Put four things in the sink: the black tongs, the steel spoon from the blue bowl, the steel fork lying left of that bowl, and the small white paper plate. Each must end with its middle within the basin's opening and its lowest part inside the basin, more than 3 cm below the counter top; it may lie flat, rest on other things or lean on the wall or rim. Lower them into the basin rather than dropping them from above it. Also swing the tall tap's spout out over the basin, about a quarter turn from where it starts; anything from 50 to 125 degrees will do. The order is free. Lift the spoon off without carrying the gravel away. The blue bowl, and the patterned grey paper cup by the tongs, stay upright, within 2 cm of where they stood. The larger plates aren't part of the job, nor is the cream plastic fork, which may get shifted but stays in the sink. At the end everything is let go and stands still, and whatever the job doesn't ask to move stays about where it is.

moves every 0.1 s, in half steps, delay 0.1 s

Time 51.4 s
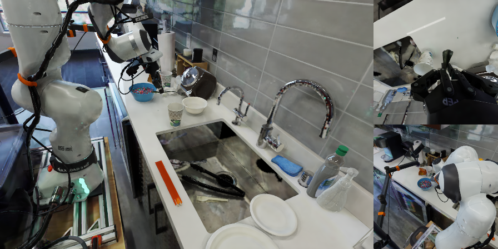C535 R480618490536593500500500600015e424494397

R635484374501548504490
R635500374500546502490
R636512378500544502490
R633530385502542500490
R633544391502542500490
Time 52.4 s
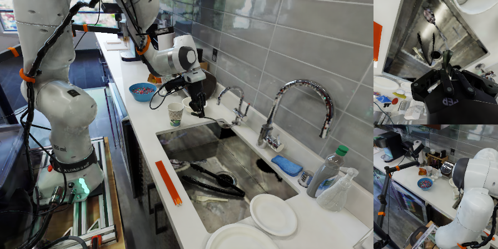C535 R530631448529594481550502586015e440499400

R620658467501526494490
R604666481503520493490
R593668487503516493490
R581670496503512493490
R573670499501510494490
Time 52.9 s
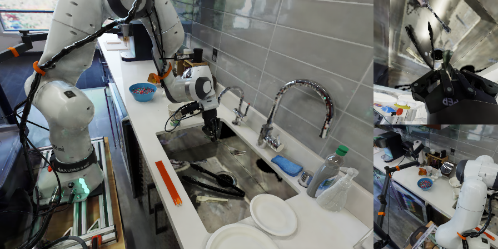C535 R545660441527593477561503579015e457516416

R562670504501508494490
R555668507503506493490
R545644511503504493490
R539622510503502493490
R533592512505500493490
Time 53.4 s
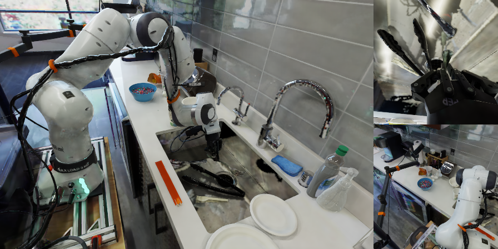C535 R550691440526593474564503577015e469538426

R529572512505500493490
R526542509505500495490
R524520507505500495490
R522504506505500495520e501514506
R517498505505500495520e499508504
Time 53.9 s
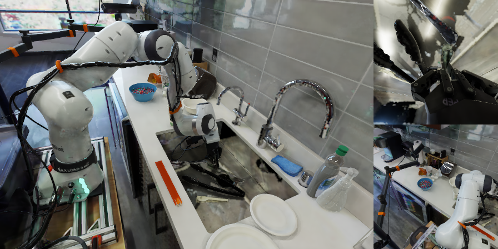C535 R552698441527593475564503576015e471547429

R515498503503498495519
R513500501501496496509
R510500500
R508500498
hold
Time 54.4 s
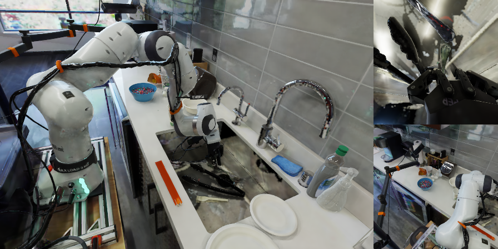C535 R553698441528593476564500577034e471548429

hold
hold
hold
hold
hold
